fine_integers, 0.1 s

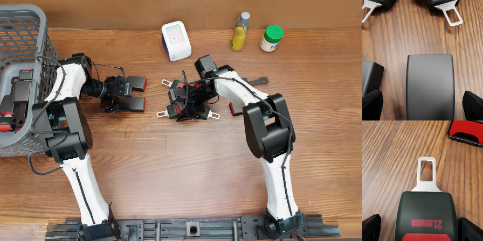R 397 34 22, -16 70 -70, 97 23 0, 68. L 434 204 46, 0 -72 -70, -99 8 -7, 72. Camera 35 46 888, 35 -3 -94, -4 -100 1
39722,3369,2225,-15093,-19172,-6434,6827,43412,20400,4600,16659,-18570,7787,7174

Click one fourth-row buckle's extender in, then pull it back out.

39927,3286,488,-15168,-19148,-6158,6820,42657,20339,1152,16649,-17935,7119,7284
